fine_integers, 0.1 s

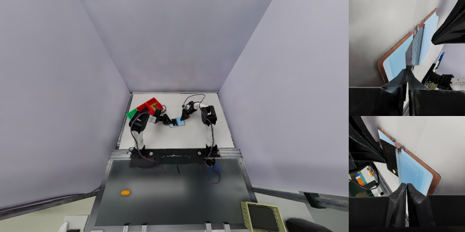R 350 -69 26, -19 80 -58, 13 -56 -82, 0. L 318 32 18, 18 -83 -52, 13 -51 85, 3. Camera -162 13 954, 51 -1 -86, -1 -100 0
35038,-6944,2585,-21751,-2454,1315,0,31793,3157,1750,21114,2419,1106,282

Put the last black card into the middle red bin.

34559,-7856,-214,-22654,-2641,1390,0,31417,3967,2066,21226,2250,1094,0
